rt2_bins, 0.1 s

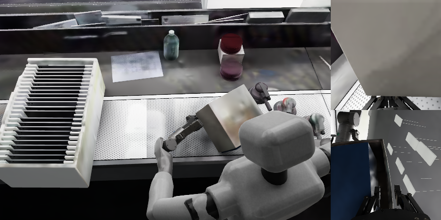R 258 -183 187, 49 84 24, -30 -9 95, 26. L 504 -39 65, 45 -88 -17, -82 -34 -46, 0. Camera -171 402 1333, 51 -19 -84, -35 -94 0

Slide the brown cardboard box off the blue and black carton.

0 130 128 129 128 127 128 159 129 128 124 126 132 129 255
